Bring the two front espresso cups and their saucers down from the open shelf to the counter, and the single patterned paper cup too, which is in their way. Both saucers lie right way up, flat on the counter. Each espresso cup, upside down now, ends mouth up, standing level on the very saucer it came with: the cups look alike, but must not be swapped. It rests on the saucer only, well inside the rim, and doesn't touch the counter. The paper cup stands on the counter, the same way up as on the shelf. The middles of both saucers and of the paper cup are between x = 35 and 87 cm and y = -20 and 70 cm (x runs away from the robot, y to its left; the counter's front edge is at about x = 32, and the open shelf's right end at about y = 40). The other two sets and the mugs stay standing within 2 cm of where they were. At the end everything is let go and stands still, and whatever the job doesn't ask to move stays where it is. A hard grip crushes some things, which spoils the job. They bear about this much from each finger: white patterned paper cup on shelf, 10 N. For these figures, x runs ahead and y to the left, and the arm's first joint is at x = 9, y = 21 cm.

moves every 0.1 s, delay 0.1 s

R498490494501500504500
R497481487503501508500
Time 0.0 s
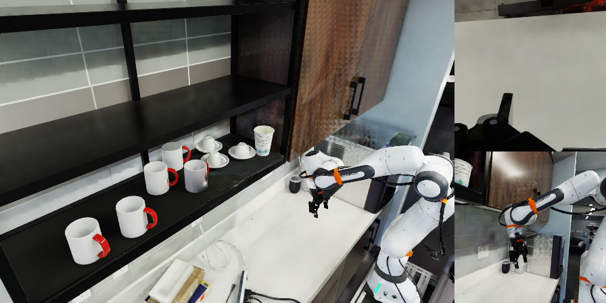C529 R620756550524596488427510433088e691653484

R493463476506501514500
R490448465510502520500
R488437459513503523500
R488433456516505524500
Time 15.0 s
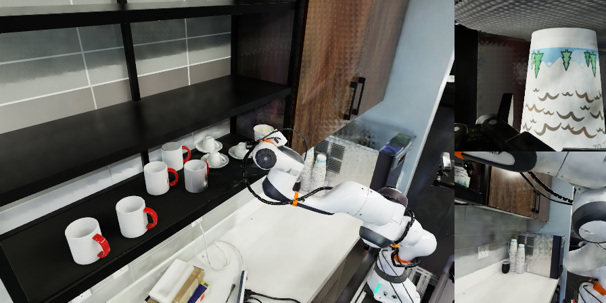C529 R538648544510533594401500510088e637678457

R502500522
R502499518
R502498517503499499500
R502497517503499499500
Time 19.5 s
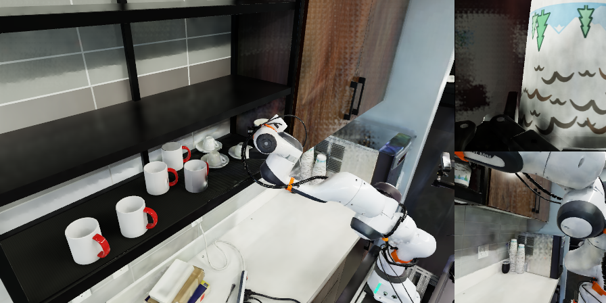C529 R540636557510527596401500510081e634677464

R499500495496499500500
R500501495496499500500
R500501496496500500500
R500500497496499501500
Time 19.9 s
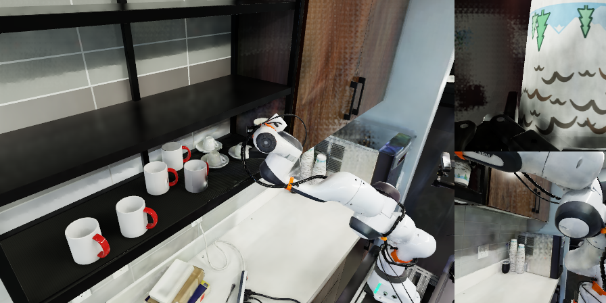C529 R539635556510528596401501510081e633678465

R499499499497499501500
hold
hold
hold
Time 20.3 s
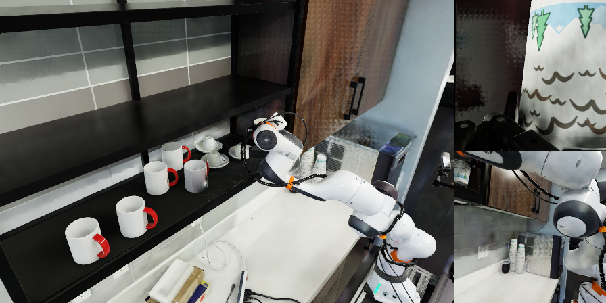C529 R539635556509530595400500509081e633677467

hold
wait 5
R504500495
R506499490
R513498477
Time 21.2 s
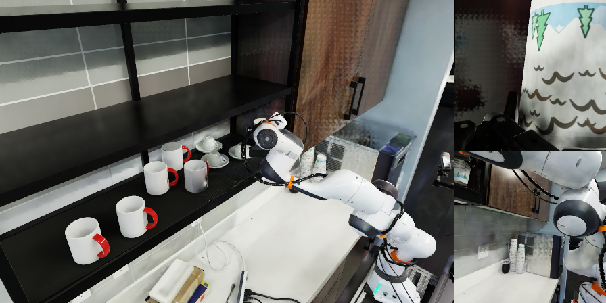C529 R539635555508531595400500509081e633677467

R519496467
R525495459
R528495457
R529496458502501499500
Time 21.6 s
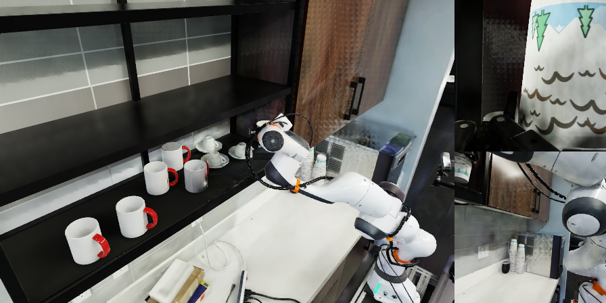C529 R542634545507533594400500507081e637676462

R531498461
R532499463503501499500
R533500463503502500500
R527501474503503500500
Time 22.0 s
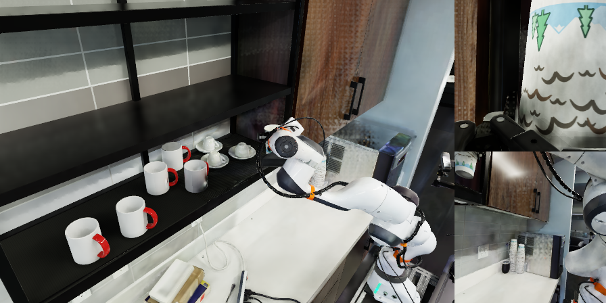C529 R549633531505534594400501505081e645675453

R528509477504503500500
R530516479504503501500
R534522477504504501500
R528517482505503502500
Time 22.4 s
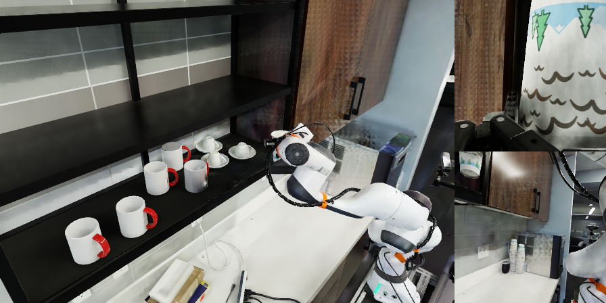C529 R555636522505535594400502505081e653675446

R527523489505503502500
R527530496505503502500
R527537500505503502500
R523529502506503502500
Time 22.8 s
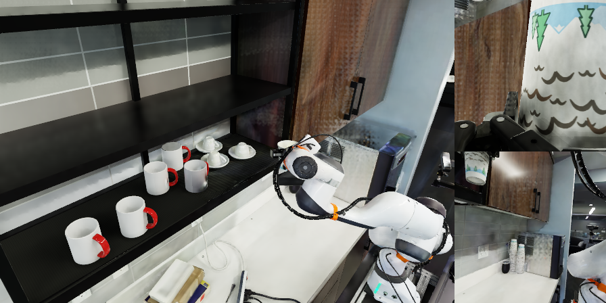C529 R560645516506535593400503506081e661677439

R522531505506502503500
R522533507506502503500
R523538509505502503500
R521530509505501503500
